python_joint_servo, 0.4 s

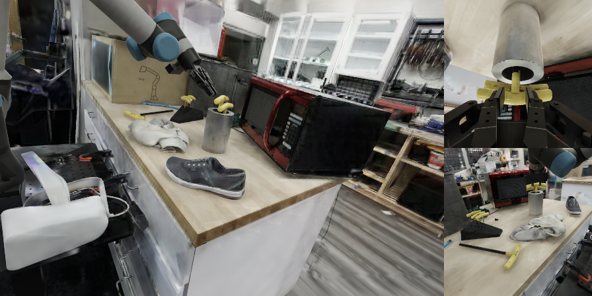R joints -180 -79 110 -155 -126 -140, 609 -10 216, 44 -59 -68, 79 62 -2, 29. Camera 136 -660 325, 62 69 -37, 78 -60 19
arm.servo_j([-3.139, -1.374, 1.928, -2.701, -2.202, -2.438])
arm.gripper.move(0.029)

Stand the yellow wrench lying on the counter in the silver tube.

arm.servo_j([-3.087, -1.465, 1.890, -2.542, -2.231, -2.383])
